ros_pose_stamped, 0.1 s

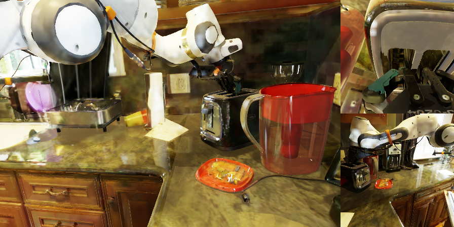R 865 148 197, 45 -7 -89, 9 100 -3, 20. Camera 239 -404 372, 50 82 -27, 84 -53 -6
pose: {position: {x: 0.8645, y: 0.1477, z: 0.1971}, orientation: {x: 0.040, y: 0.971, z: -0.026, w: 0.235}}
gripper: {position: 0.0204}

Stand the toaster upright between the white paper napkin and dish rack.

pose: {position: {x: 0.8748, y: 0.1495, z: 0.2239}, orientation: {x: 0.047, y: 0.965, z: -0.015, w: 0.258}}
gripper: {position: 0.0000}
